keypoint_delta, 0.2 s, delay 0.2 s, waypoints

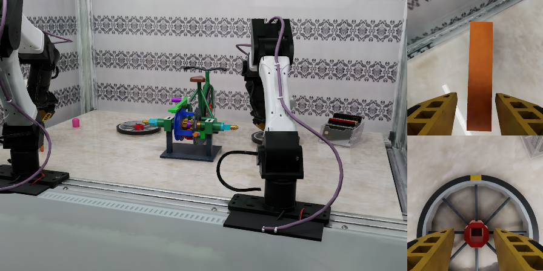R 224 370 1384, 40 86 30, 57 2 -82, 44. L -484 309 1265, -35 86 36, 72 0 70, 41. Camera 398, 0 27 96, 100 -1 0

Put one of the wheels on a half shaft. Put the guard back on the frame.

R500504497497502501504500495 L501499501507500504499501499
